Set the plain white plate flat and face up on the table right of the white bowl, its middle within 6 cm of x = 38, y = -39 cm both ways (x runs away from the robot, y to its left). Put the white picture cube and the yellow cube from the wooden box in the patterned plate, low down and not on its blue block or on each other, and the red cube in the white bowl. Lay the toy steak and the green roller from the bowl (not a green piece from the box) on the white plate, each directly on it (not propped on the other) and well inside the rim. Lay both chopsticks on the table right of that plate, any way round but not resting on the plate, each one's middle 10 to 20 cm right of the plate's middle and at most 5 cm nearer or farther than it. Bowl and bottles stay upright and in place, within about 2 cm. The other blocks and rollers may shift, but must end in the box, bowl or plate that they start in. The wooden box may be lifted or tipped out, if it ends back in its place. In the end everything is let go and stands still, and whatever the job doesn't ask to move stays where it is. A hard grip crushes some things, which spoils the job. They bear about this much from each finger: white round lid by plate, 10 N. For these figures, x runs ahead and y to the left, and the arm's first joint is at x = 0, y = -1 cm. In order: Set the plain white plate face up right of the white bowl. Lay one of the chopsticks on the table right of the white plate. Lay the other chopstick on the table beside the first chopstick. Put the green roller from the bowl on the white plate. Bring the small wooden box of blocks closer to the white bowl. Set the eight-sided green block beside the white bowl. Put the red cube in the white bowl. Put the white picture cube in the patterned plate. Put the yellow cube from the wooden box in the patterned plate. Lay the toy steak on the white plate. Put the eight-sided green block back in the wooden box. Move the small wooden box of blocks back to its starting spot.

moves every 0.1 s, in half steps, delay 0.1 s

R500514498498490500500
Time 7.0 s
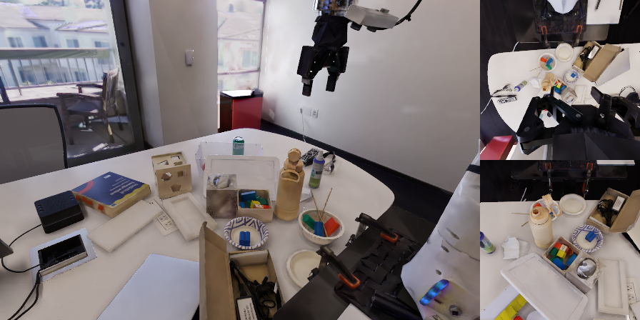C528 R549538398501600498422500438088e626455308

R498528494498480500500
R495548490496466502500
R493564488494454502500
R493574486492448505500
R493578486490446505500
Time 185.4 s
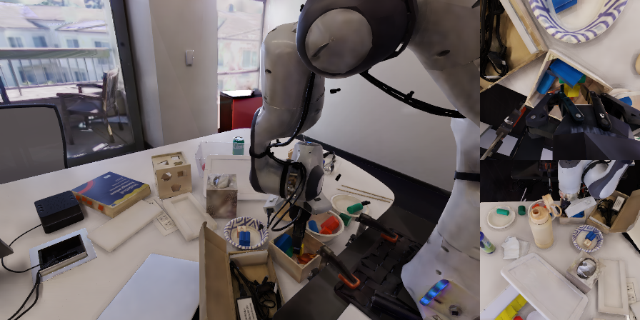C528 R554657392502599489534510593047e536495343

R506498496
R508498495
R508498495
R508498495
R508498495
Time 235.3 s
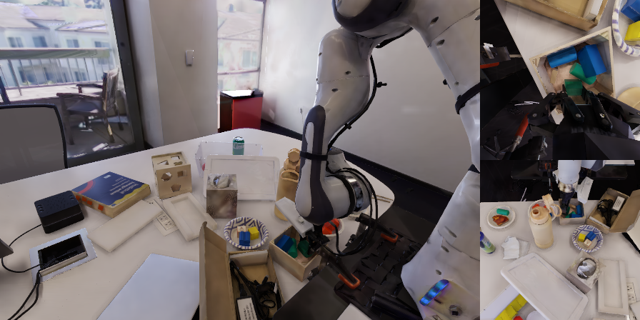C528 R560656391500600500459500591039e567490385

R508502494
R506500494
R504498494
R504498496
R504498496
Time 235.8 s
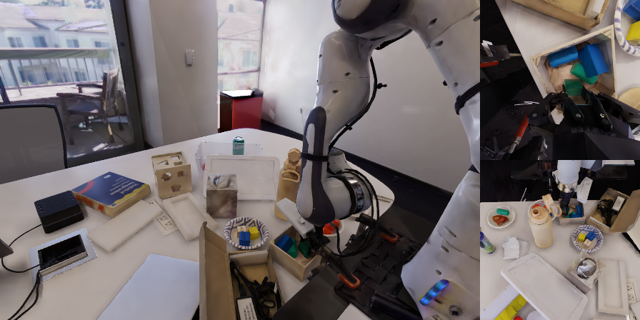C528 R561657391500600500458500591039e567490386

R504498496
R504498496
R504498496
R504496496
R502496498
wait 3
R500498500500502500514
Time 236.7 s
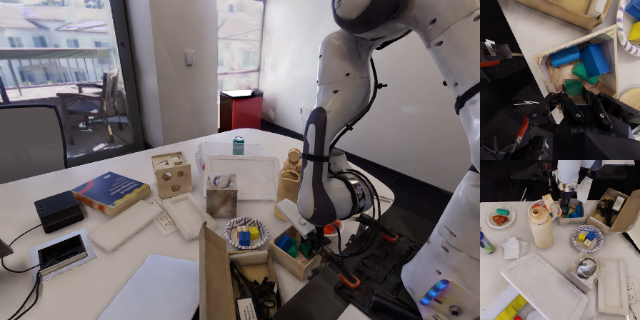C528 R561657391500600500458500591039e567490386

R500498500500502500508
R500498500500502500508
hold
hold
hold
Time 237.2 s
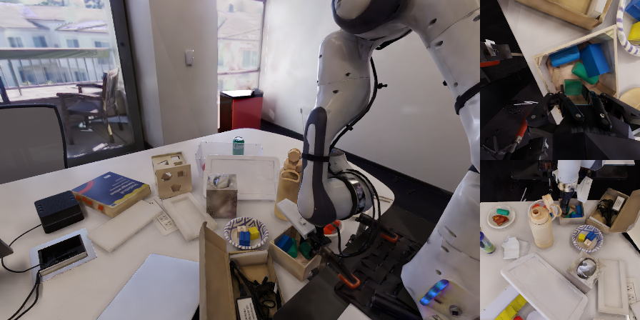C528 R561657391500600500459500591046e567489385

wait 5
R502474496
R504450494
R502426496500498500500
R498410496
R477420516502486494476
R460434533505474490476
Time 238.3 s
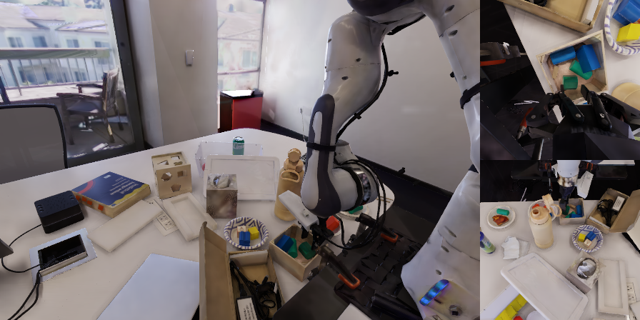C528 R560646392500600502457499590039e568480377

R456454535505470490479
R450474535505468488489
R456490537503470488500
R463498542503472488500
R469502542503474490500
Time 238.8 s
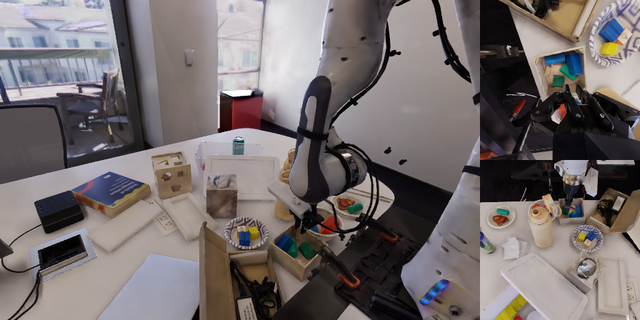C528 R553640397504600506444498583022e564473365

R478506535503480492500
R482510531501482492500
R486514527501484490500
R486516527501484490500
R484518527501484490500
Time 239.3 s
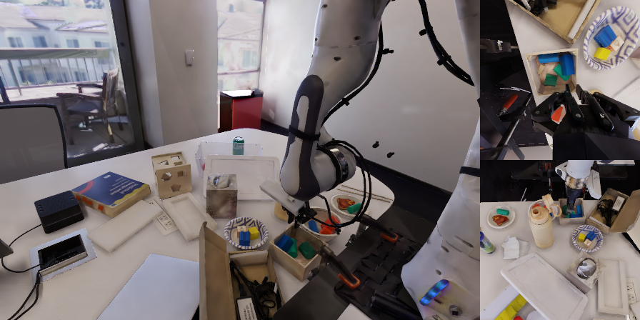C528 R549639400506600508437498578022e561474361

R482518527501484492500
R484518527501484492500
R490518525499486492500
R495518520499488492500
R497516518500490494500
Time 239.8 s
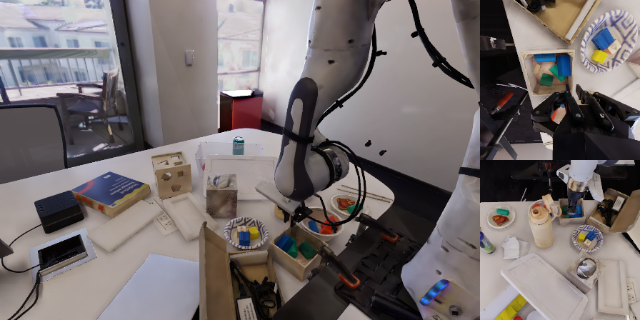C528 R547639402507599509434498575022e558475359

R499514518500492494500
R499514516500492494500
R497514516500492494500
R497512514500494494500
R497510510
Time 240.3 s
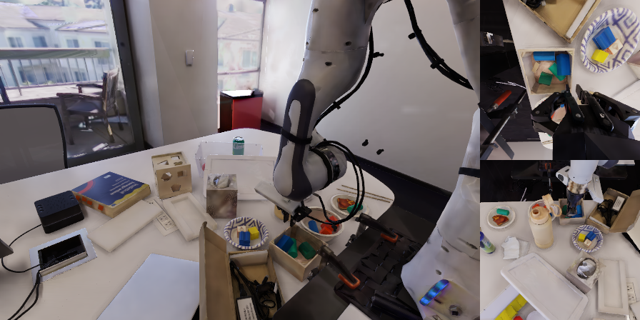C528 R546641404509599509431500573022e557476359

R498506504
hold
hold
R502496498
R502496498
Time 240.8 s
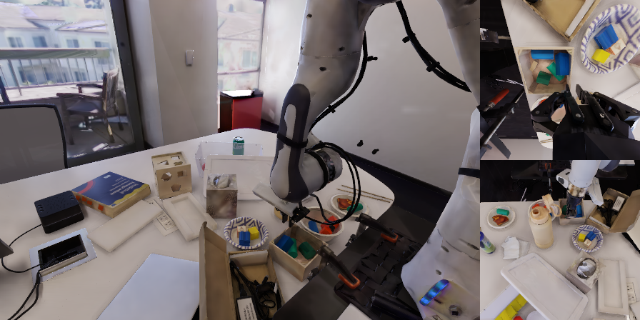C528 R546642404510599509431500572022e555478359

R500496498
R500496498
R500496498
R500496498
R500496498
R500496498
R496506502
R492518505500498502500
R494532506
R497544508
R497542508
R499546510
R497546510
R495542508
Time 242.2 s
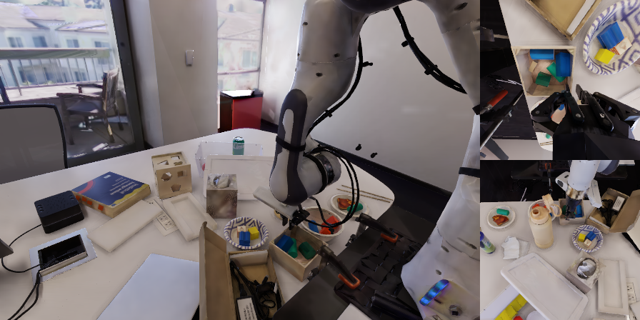C528 R547646404511599508431502572022e554481362

R495540508
R495538508
R495536508
R493532508
R493526508
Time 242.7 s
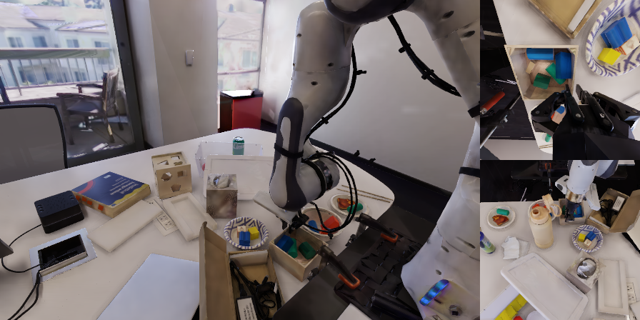C528 R547650405511599508431502572022e552484364

R492522506
R492518505
R492516505
R498514500
R504512496
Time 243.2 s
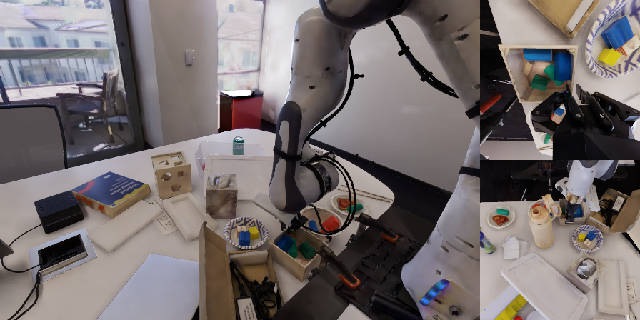C528 R546652405510599509430500572022e551486366

R506506496
R504502496
hold
hold
hold
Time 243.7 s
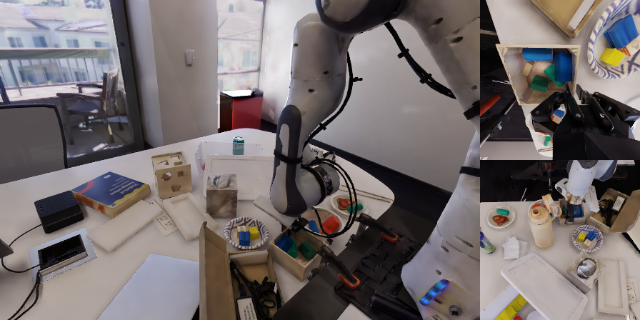C528 R547653405509599509430500572022e551487367

hold
R502498498
R502498498
R502498498
R502498498
R502498498
R502498498
hold
R500498498500500500478
R500498498500500500478
R500498500500500500481
R500498500500500500491
R500498500500500500495
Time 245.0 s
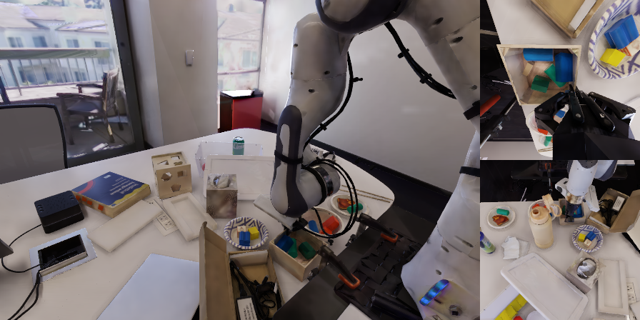C528 R547653405509599509430500571006e551487367

R500498500500500500495
R500498500500500500495
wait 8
R500488500
R500480500
R500454500
R502432500
R504414500
R502404494
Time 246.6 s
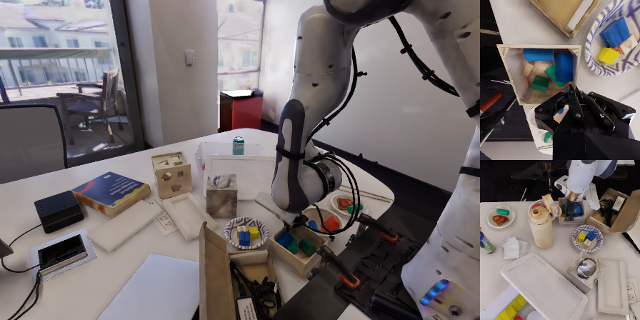C528 R547647406509599511430499571006e554482363

R481402491498512498495
R463404490496524498495
R435412492496538500495
R414420496498546502495
R400440506498552502495
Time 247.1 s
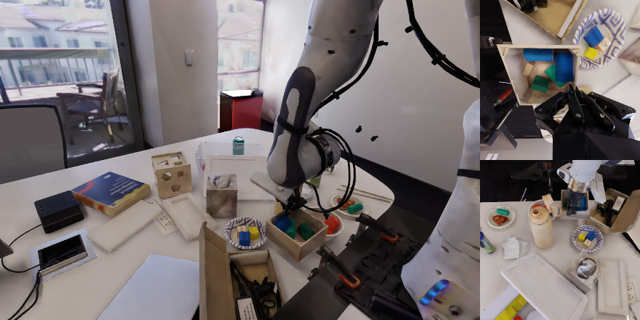C528 R541631406510599508439500579006e558471351

R397458521500556500495
R419476525500544498495
R435486544502546498495
R448496561502552496495
R469500574502552496495
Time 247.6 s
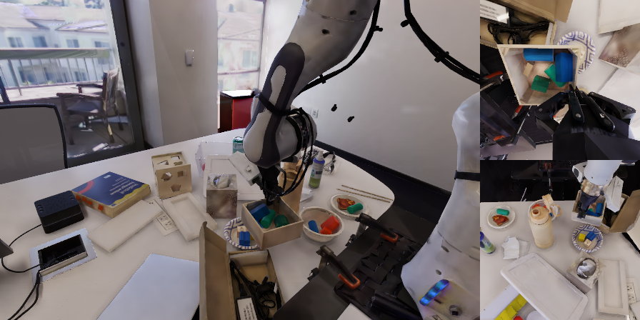C528 R528624408510599504463500593006e558469345

R483504577502544496495
R492506571502536496495
R498506560502530496495
R497506550500524498495
R493504543500520498495
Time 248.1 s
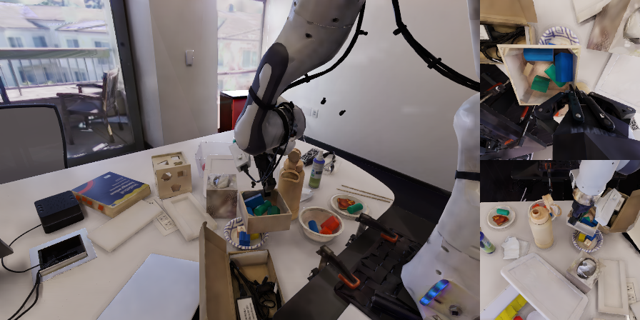C528 R529624419512599503483500598006e555473347

R490504537500518498495
R490504533500518498495
R490504531500516498495
R490502531500516498495
R490502531500516498495
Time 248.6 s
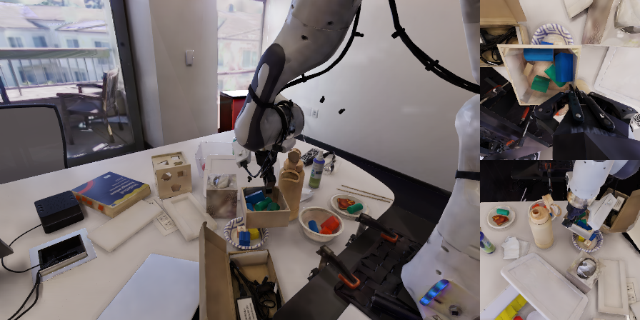C528 R530624422513599502488500599006e554474349

R488502527500514500495
R487504521500510500495
R485504517500508500495
R485504513500508498495
R483504513500508498495
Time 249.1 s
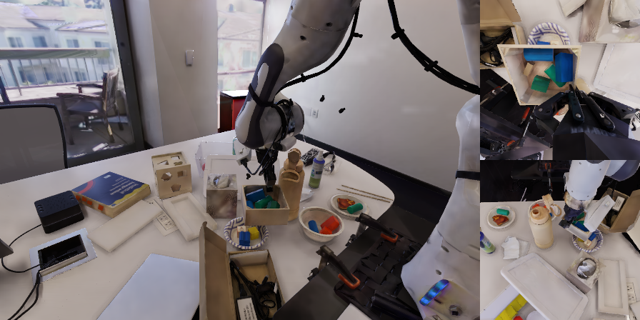C528 R531624424513599501491500600006e554475350

R483504513500506498495
R485502513
R491502511
R496502506
hold
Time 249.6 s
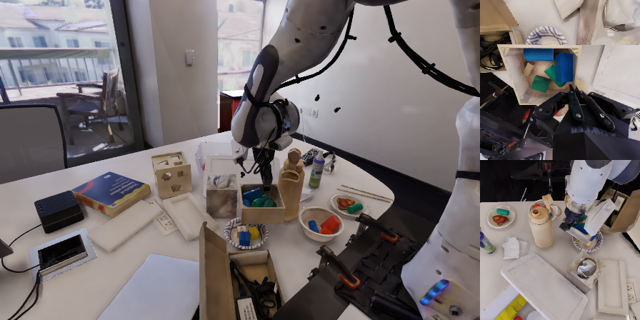C528 R528624426513599501493500600006e552476350

hold
R502498496
R502496496
R502498496
R502498496
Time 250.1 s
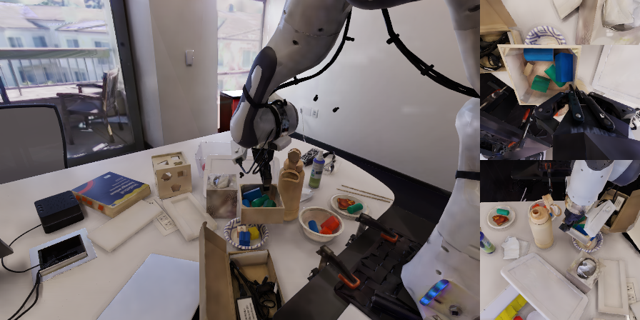C528 R528624426514599501493500600006e552477350

R502498496
R504498496
R504498496
R505498514500502502495
R506498532500504502495
R505498550
R504500564500504502495
R499502578
R498506586
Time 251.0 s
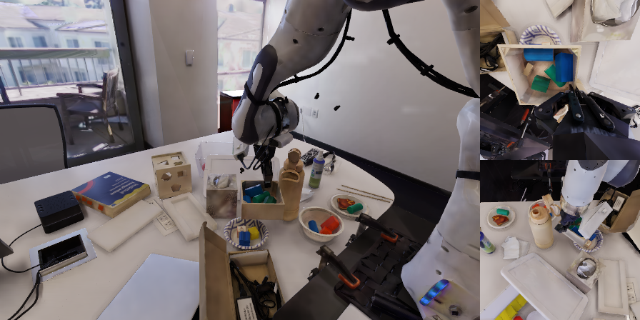C528 R530623432513599501498499600006e552478353

R494510593
R492514595
R490516595
R488518593498494498495
R488524591496494498495
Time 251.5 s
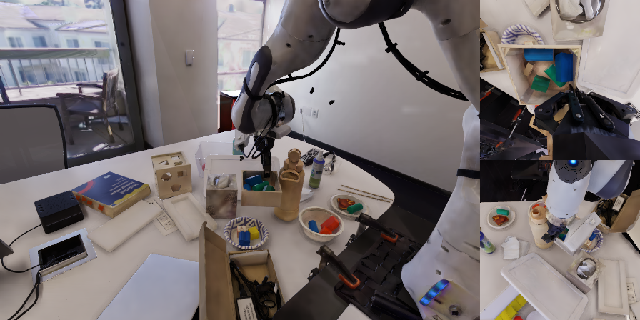C528 R530622447513599502499498600006e551483360

R488528589496494500495
R485546575496494500495
R484562561498494500495
R485576541498494500495
R486586525498494500495
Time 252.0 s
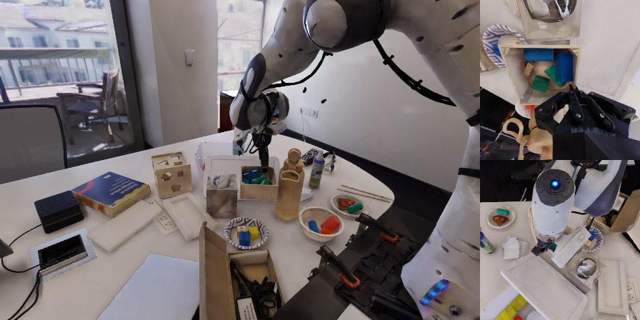C528 R529628458514599501499499600006e548492368

R487586517498494502495
R487584517498494502495
R487580519500494504495
R489578521500494504495
R489574521500496506495
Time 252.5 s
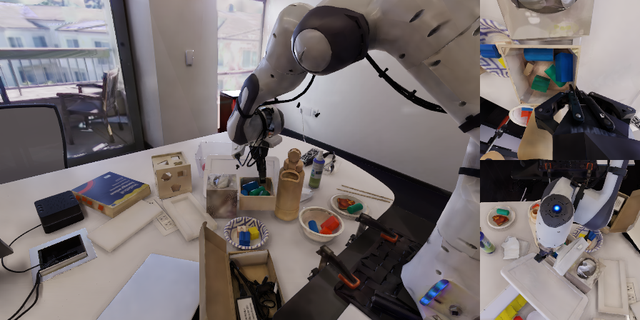C528 R529641458516599500499500600006e546500371

R489568521500496506495
R489558519502496506495
R491550519502494506495
R491544517500494506495
R491536515500496506495
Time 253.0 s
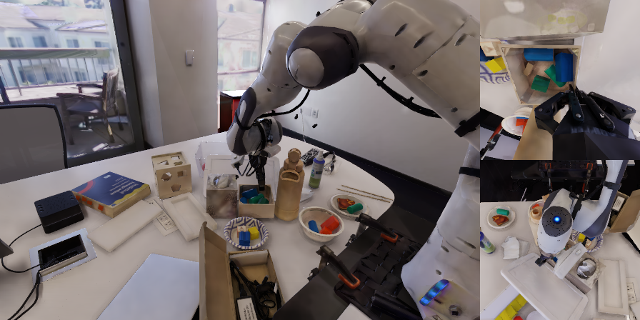C528 R529648459516599500499500600006e545506374

R491534515500496506495
R491534515500496506495
R491532515500496506495
R491528513500496506495
R493524512500496506495
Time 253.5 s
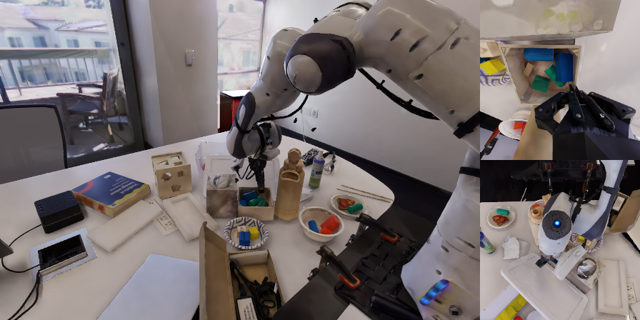C528 R529650459516599500498500600006e545508375

R493522512500496506495
R493520512500496506495
R495518508500496506495
R500516502
R502512500
